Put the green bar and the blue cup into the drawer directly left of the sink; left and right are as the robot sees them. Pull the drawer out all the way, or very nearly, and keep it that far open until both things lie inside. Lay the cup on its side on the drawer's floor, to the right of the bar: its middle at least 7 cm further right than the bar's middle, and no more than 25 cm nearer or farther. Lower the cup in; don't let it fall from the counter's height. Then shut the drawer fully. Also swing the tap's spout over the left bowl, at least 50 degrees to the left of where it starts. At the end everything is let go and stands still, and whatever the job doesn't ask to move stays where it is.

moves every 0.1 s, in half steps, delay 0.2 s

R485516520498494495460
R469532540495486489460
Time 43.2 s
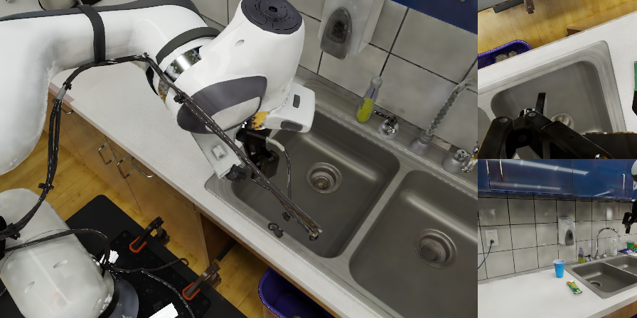C556 R506649348492599513446485583087e414560273

R467534543494484487460
R458542549493482484460
R457544552492482482465
R452548556490480478474
R462536543492486482483
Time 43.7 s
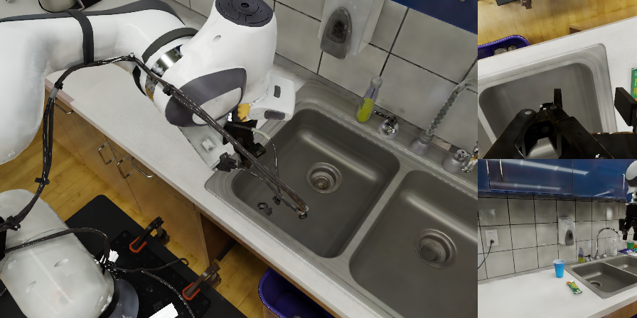C556 R501654355496599510438490578053e413560274

R462538543494486481492
R464540547494484481500
R459546555493480479500
R466538546493484484500
R464542547492484482500
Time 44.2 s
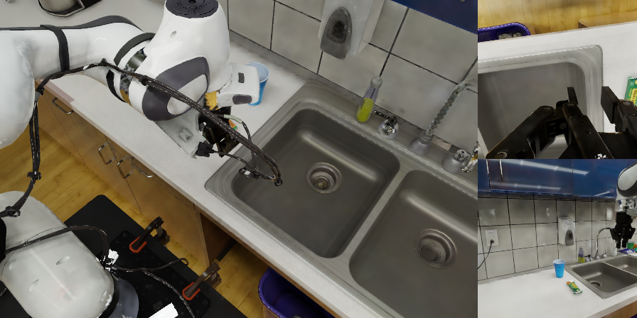C556 R492662365506600506429500570032e413560275

R465544550492484482500
R460548557491482480500
R466540548493484484500
R463542549493484484500
R462544552492482482500
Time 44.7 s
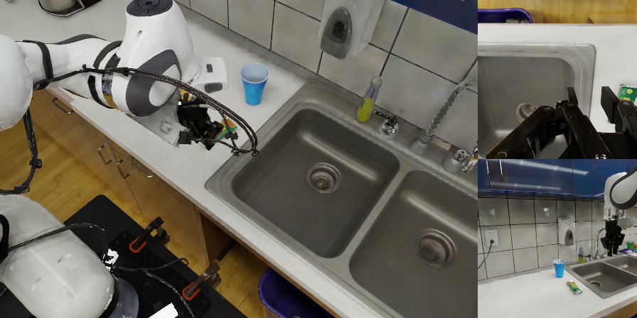C556 R484670374516599502421512561032e415558280

R453548558493480479500
R459540546495484485500
R455542546494484485500
R455544546493482484500
R447546554491480480500
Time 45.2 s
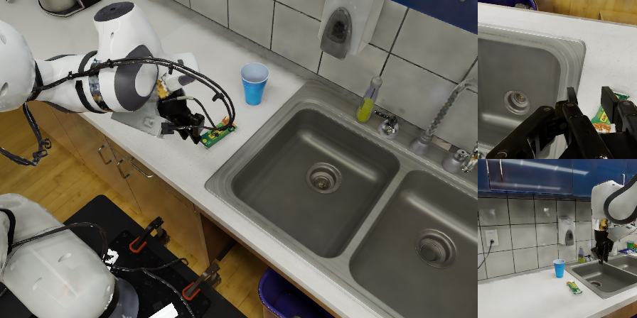C556 R476678383526596500416523550032e417557288

R457538547495484485500
R456538550495484485500
R456538550495482483500
R447542554492480482500
R457536547494484485500
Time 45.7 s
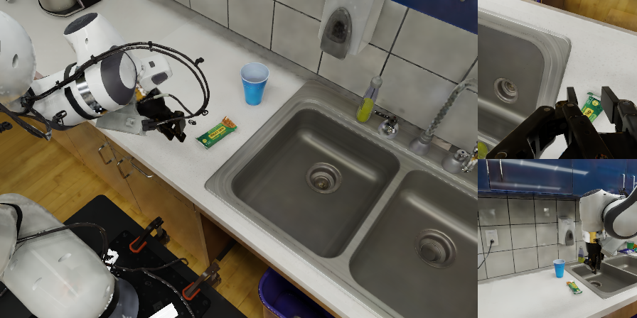C556 R465686390537593500414534538032e419556297

R452538545494486485500
R451538541493484484500
R440540542491482480500
R451532537493486484500
R445532535493486484500
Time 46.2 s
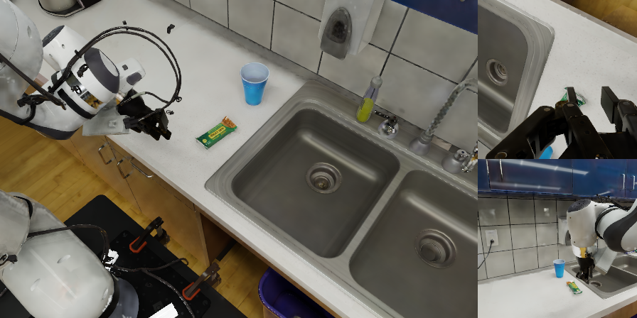C556 R455693396547588502414545525032e424556308

R441534535492484482500
R428538534491482480500
R439532529493486484500
R433532527494486485500
R432532525493484484500
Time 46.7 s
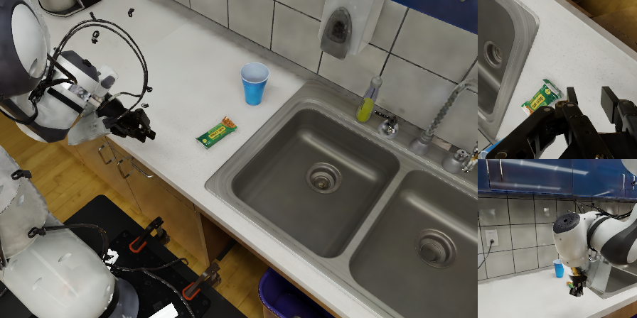C556 R443700400556583505417555512032e430559320

R424534525493482479500
R435528522495486483500
R431532522495486483500
R429534522494484481500
R423536523493482479500
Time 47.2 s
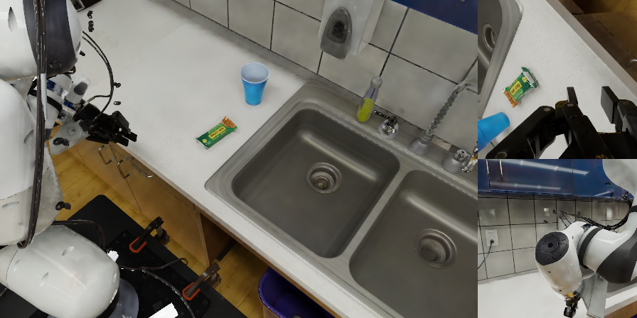C556 R430706402562578508422563500032e433564333

R435532522495486483500
R440542522495484483500
R443552525493482479500
R441562526492478477500
R455550522494484481500
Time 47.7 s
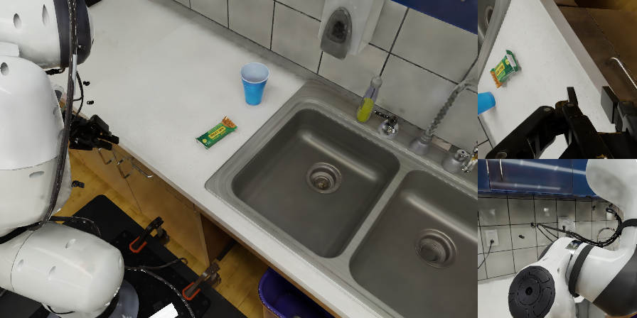C556 R416712404569572512429570487032e430573346

R463562521496484480500
R473570523495482478500
R474582525494478476500
R481564521496484480500
R487570521496484480500
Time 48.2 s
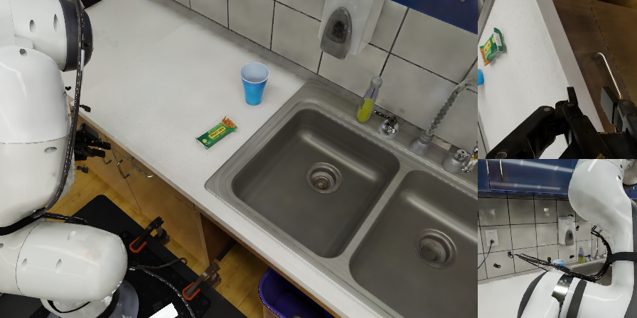C556 R408723405574565519440576475032e424585358

R495574524496484480500
R500584524495480478500
R501570522496484480500
R505574522496484480500
R510576528496482480500
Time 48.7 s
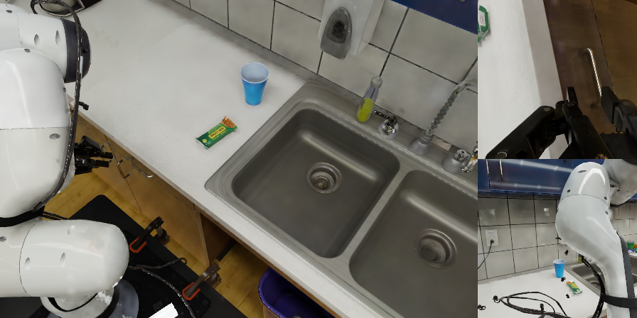C556 R407737406578558525451580466032e417598366

R514576531496482480500
R531570535495486483500
R539558535496490486500
R537540534498492490500
R535528535499494494500
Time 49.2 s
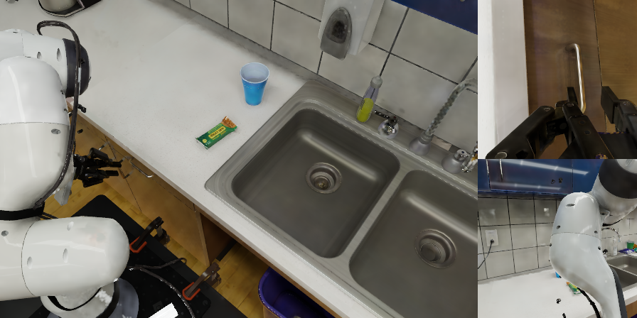C556 R410751408580552530462583459032e412611371

R529522531
R525518528
R521518523
R516516521
R513516519
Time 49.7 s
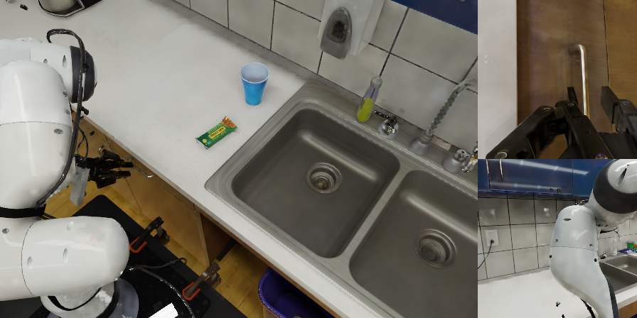C556 R417756412581549532466585459032e412616373

R513516519
R514516518
R517516519
R514516518
R509514516
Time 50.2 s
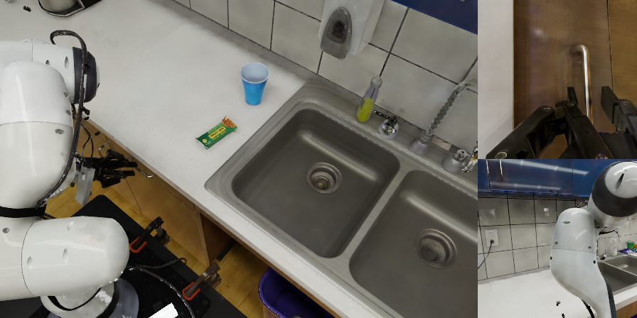C556 R420758413581548532466585459032e413617373

R504510514
R501508513
R499506513
R500506511
R501504506
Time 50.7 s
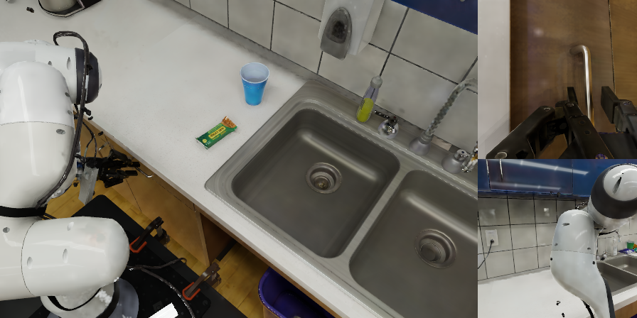C556 R421759414581549532466584459032e414618373

R501504502
hold
hold
hold
hold
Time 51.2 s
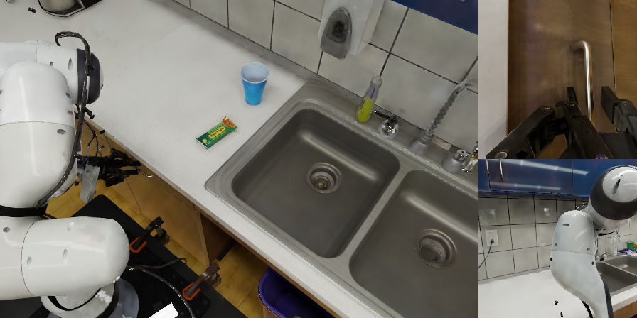C556 R421760415581549532466584458032e414618374

hold
R502502504500500500468
R504504505500500500468
R504504505500500500470
R503504503500500500480
R501504502500500500488
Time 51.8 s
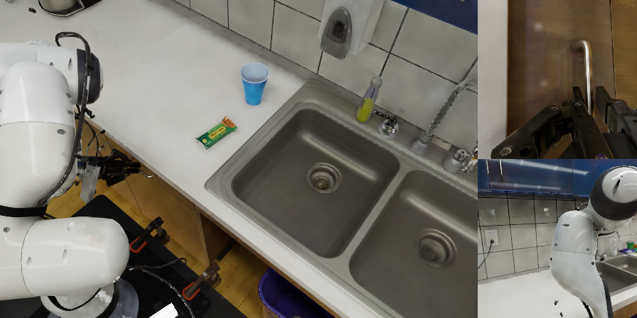C556 R421760416581549533466584458016e414618374

R503500503499500498492
R495500493499500498491
R489500485499500498491
R472500466
R456500445
R438500423
R422500403
R418500398
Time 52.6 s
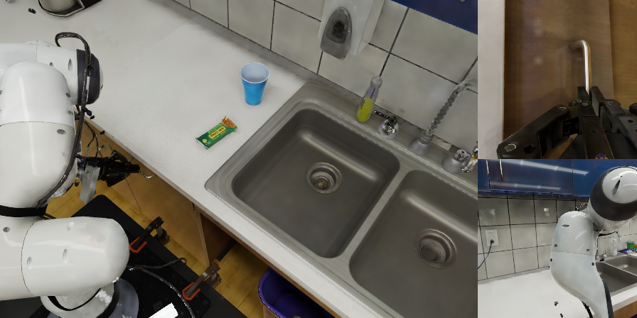C556 R420760414581550533466584457009e413619374

R415500397
R418500398
R422500403
R424500407
R429500413
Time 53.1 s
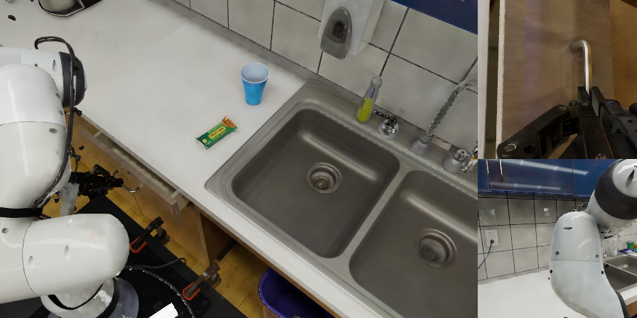C556 R409760400581549532467584457009e406619372

R438500423
R448500436
R454500446
R461500452
R464500457
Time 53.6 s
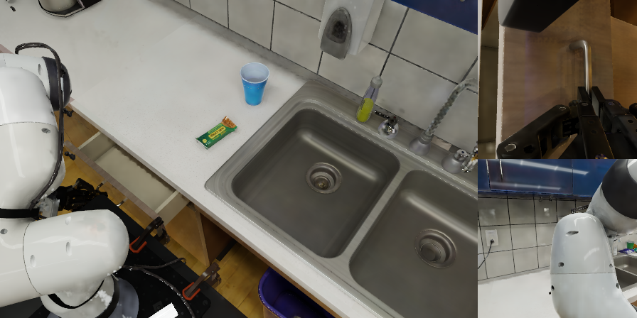C556 R399760388581549532467584456009e399620369

R467500460
R470500463
R471500465
R471500465
R470500463
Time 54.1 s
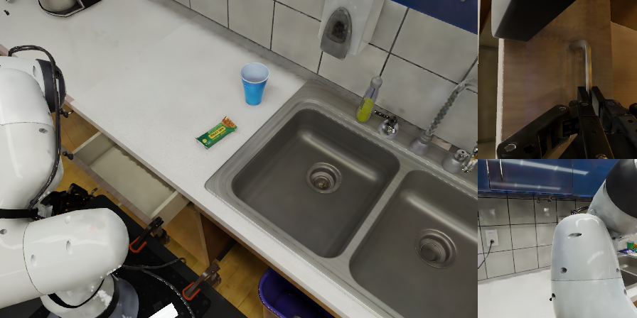C556 R396760385581549533467584456009e397621369

R471500465
R473500468
R477500473
R481500476
R481500478
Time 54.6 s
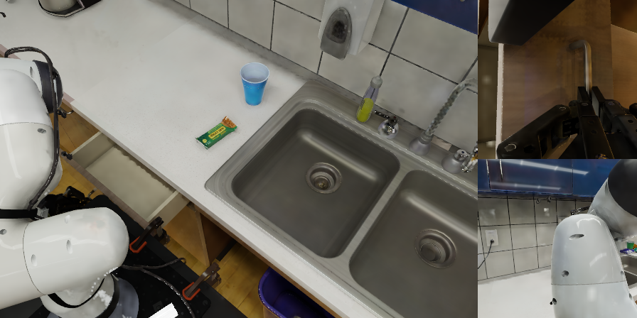C556 R394760382581549533467583456009e396621368

R482500479
R483500481
R487500486
R495500493
R500500500
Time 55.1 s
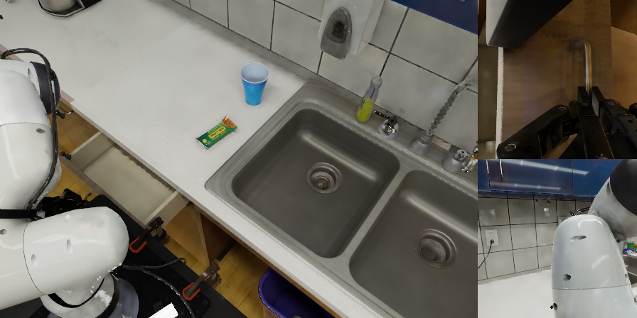C556 R392760380581549533467583456009e394622368

R504500505
R504500505
R504500505
R504500505
R504500505
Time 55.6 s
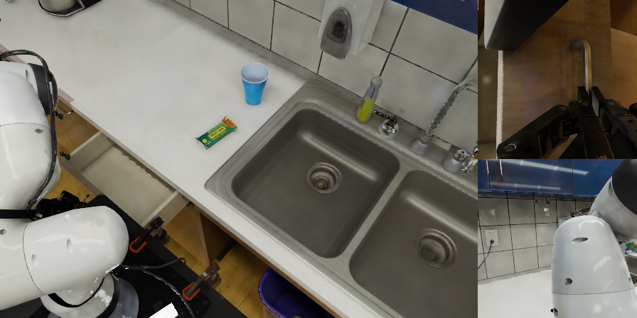C556 R391760379581549532466584457009e393622367

R504500505
R504500505
R504500505
R504500505
R504500505501502502523
R504500505501500502523
R504500505500500500523
R504500500500500500515
R504500498497498499506
hold
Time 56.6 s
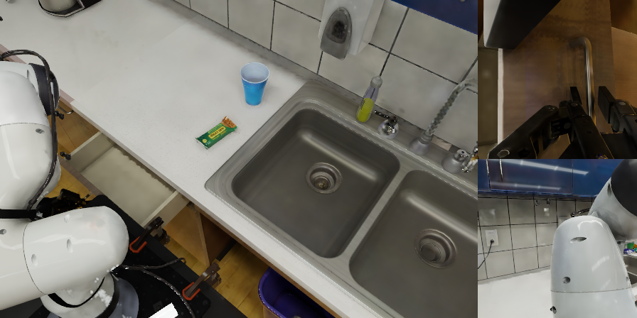C556 R391760380581549532465584459029e394622367

hold
hold
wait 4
R482486493
R461474486
R445438489505506507500
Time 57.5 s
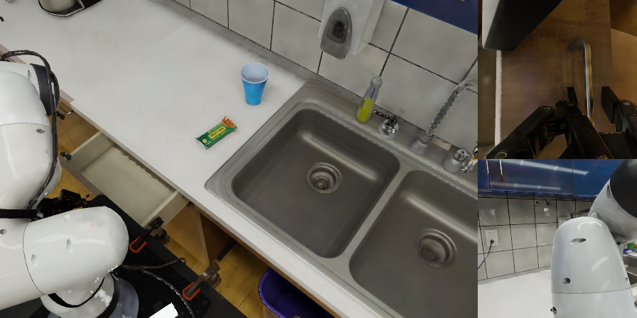C556 R392761379581549531466584457032e394622367

R437406495509512511500
R448368512516524517500
R467342525522532521500
R499338533525538526500
R524346535524540531500
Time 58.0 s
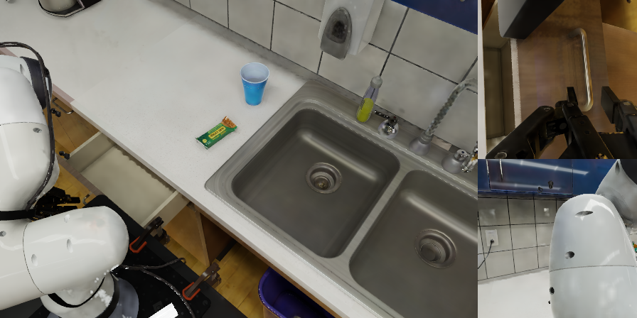C556 R381751379579554529458582461032e395615365

R558372533525542533500
R583392529525542533500
R599418522524538529500
R605438515520534526500
R603450510519532522500
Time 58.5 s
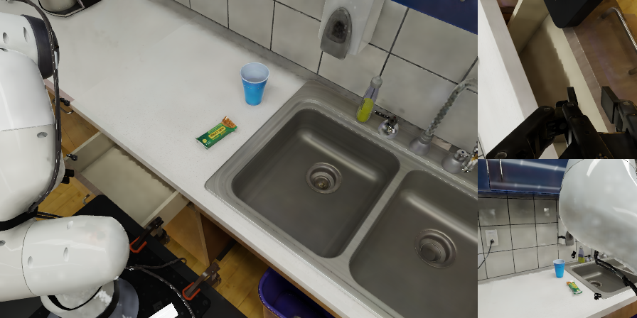C556 R385729389573565520437576484032e409592360

R597458507518530521500
R594460509518528521500
R593462512520528520500
R571466508517522514500
R572468510516522512500
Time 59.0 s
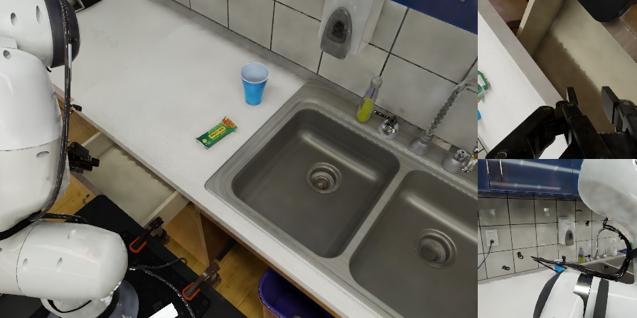C556 R403723394565574514425566502032e423578352

R574468515517522514500
R585468519519524518500
R570472515516520512500
R575470517516520512500
R576470519517520514500
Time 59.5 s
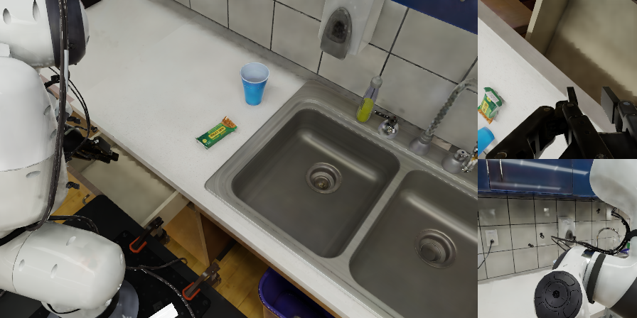C556 R417720398559580512419556517032e430571344

R585470524518524516500
R569472518516518511500
R572472519516520511500
R573472518515520513500
R585470524516522517500
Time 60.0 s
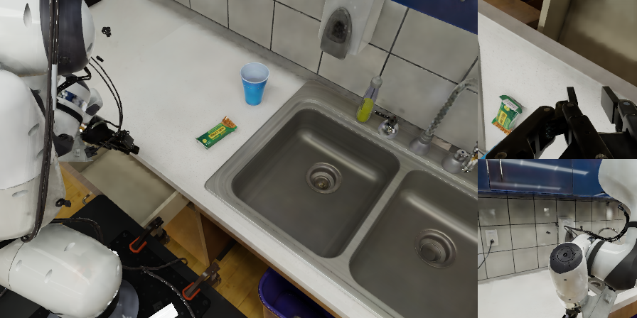C556 R430717402552585511417547530032e435566336

R569474518514518511500
R573474518512518512500
R573476518513518514500
R585474524514520516500
R568478516512516512500
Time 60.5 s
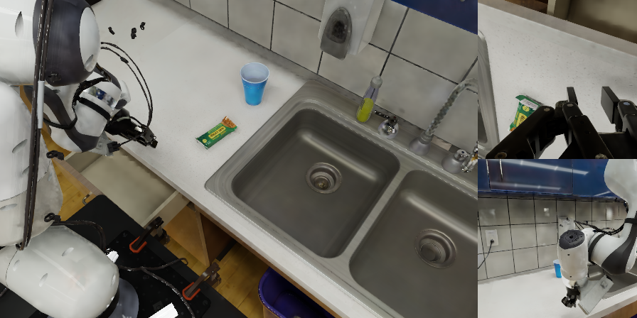C556 R443714406545589513417535544032e439564332

R571476517512518512500
R572476521513520514500
R584474527514522516500
R567476523510518513500
R570478526510518513500
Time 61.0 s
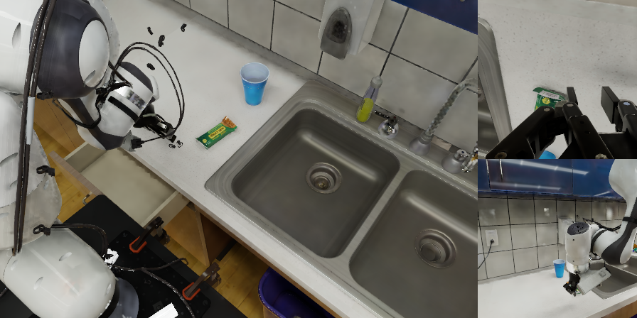C556 R456711410537592515420523555032e443563328

R569478528509520516500
R575478531511520515500
R567482527508518514500
R559486524507516512500
R546492521505514511500
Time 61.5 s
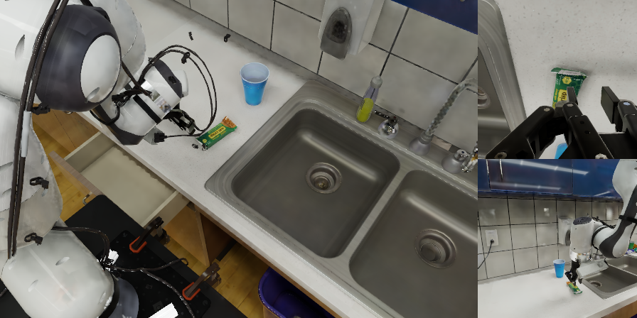C556 R470707414530594518425512565032e447563326

R539496520505512511500
R532498519504512509500
R530502518504510509500
R525504517503510507500
R524504516503508507500
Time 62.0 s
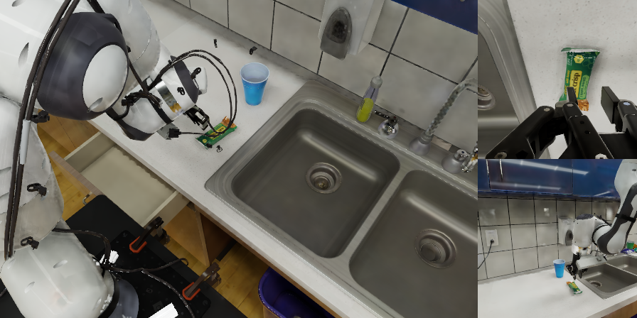C556 R478705417526594520429505570032e449563325

R522504514501508508500
R524504514501508508500
R519504513501506506500
R512504512500504504500
R507506510
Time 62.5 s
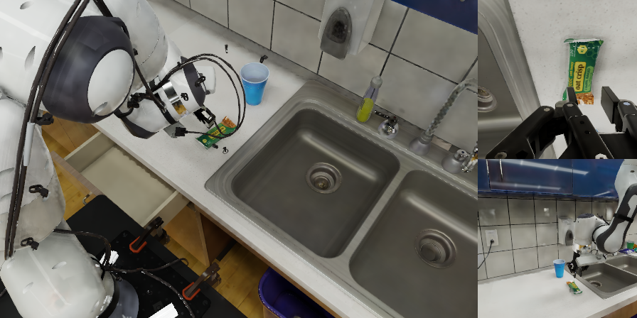C556 R482704418524595521431502572032e451563325

R502506510
R502506510
R502506510
R504506509
R502504505
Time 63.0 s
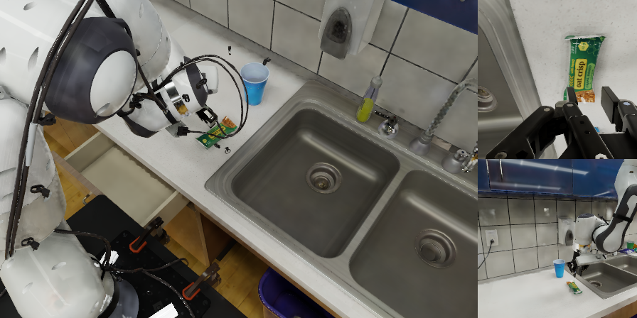C556 R482704418524595521431501573032e452564325

R503504501
hold
hold
R501498497
R501496497
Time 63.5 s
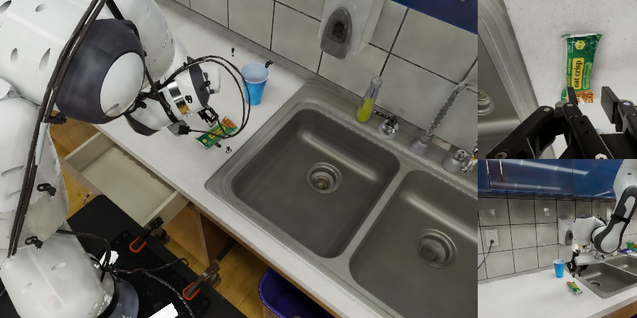C556 R483705420522595521432499573032e453565326

R501496497
R501498497
R501498497
R501498497
hold
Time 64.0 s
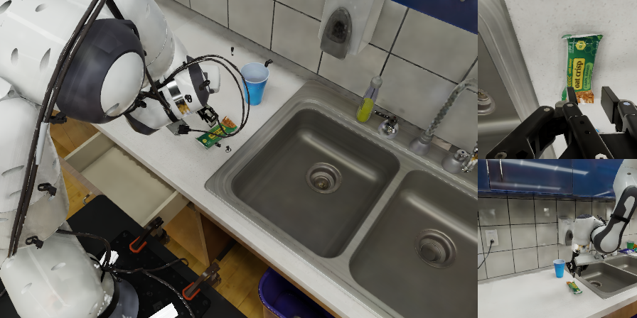C556 R483705420523595521432500573032e453565326

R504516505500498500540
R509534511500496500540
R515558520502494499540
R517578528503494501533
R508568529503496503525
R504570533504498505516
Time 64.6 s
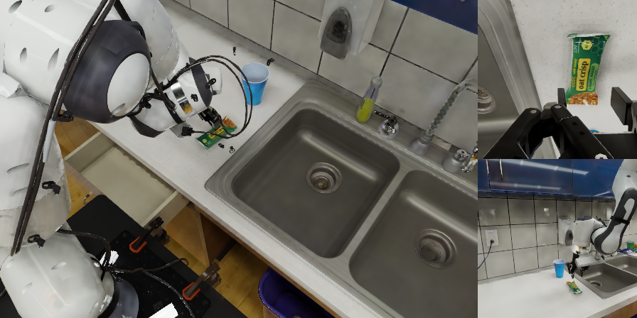C556 R485708419524595520431502572055e455566328

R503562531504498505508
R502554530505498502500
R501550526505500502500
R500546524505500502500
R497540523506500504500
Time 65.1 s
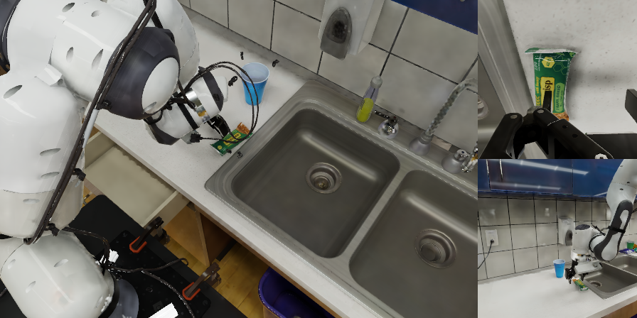C556 R487718422523595519429503570076e461573336

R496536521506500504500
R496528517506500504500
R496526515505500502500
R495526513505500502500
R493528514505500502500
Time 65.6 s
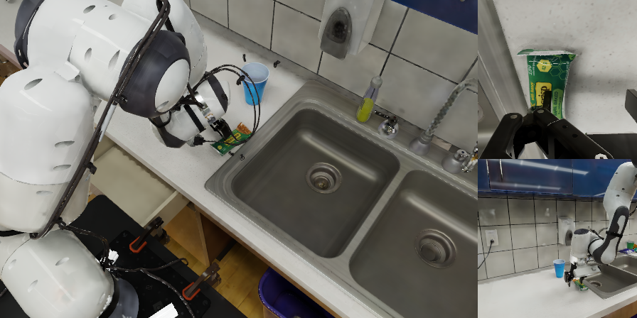C556 R488723424523595519429503570076e464576340

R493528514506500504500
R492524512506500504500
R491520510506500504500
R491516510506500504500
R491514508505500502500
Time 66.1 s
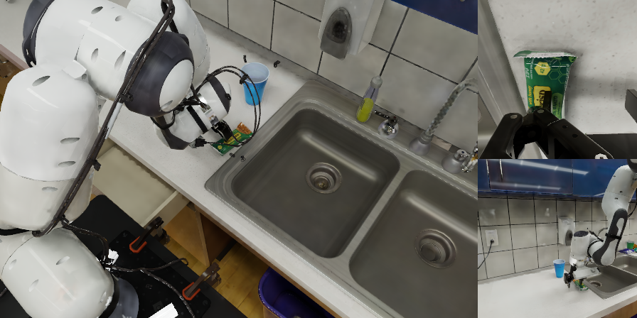C556 R489725425523595520429503570076e464578341

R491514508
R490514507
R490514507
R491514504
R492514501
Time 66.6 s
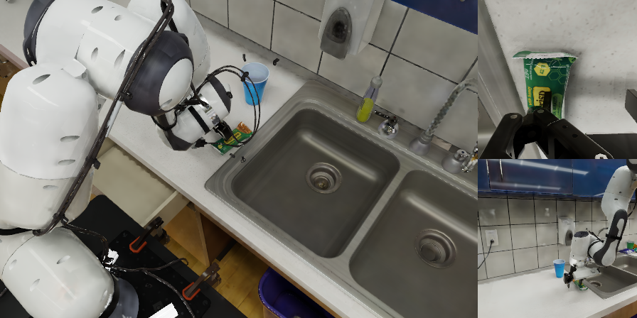C556 R489726426523595521429502570076e464579342

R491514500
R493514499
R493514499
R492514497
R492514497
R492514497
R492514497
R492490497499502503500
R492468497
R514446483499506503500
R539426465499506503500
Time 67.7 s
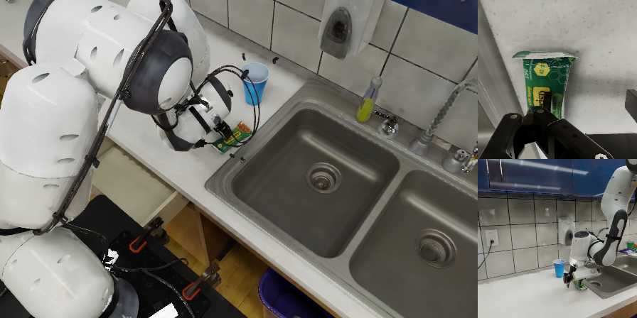C556 R489725426523595522429501571076e464578342

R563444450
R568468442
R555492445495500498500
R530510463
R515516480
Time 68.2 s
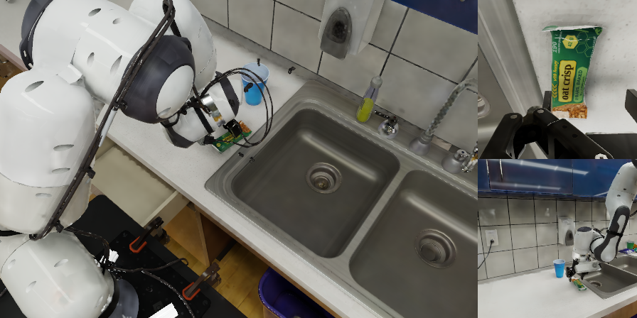C556 R497720424523595523433499574076e466576338

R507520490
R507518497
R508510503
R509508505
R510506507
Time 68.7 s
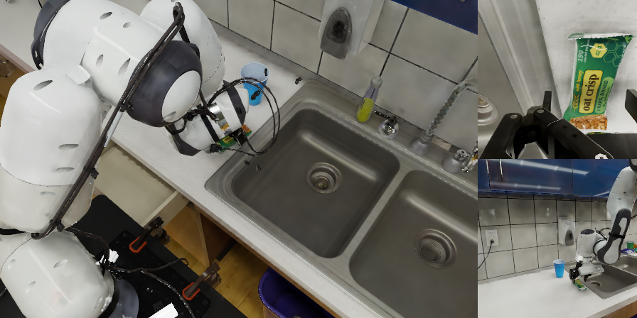C556 R500725421522595521432499574076e468578338

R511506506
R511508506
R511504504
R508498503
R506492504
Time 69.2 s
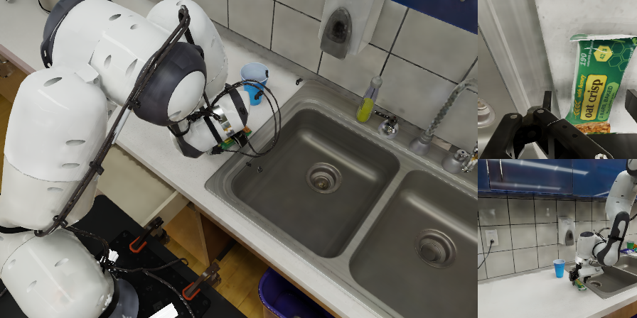C556 R500728421522595521432500573076e469580341

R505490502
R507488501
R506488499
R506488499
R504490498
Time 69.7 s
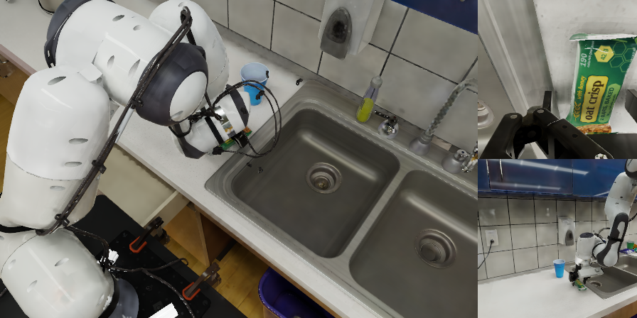C556 R501729422522595521432499573076e469581341

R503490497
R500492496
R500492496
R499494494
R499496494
